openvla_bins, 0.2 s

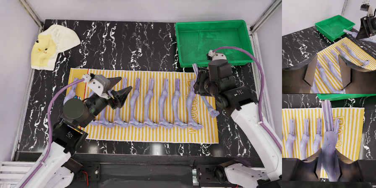R 236 -34 796, -8 -34 94, 99 6 11, 26. L -60 -36 677, 67 -70 26, 74 59 -33, 51. Camera 911, 1 -31 -95

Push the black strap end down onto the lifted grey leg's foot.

134 134 136 133 140 130 0 111 128 131 124 116 124 159
